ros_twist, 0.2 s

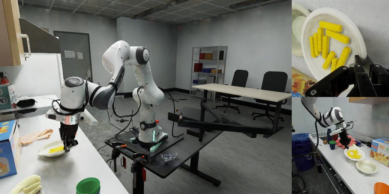R 611 57 306, 4 -35 -94, -5 94 -35, 11. Camera 869 803 707, -71 -67 -22, -69 73 0

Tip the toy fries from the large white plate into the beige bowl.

twist: {linear: {x: -0.003, y: -0.096, z: 0.070}, angular: {x: 0.55, y: -0.05, z: 0.01}}
gripper: {position: 0.000}
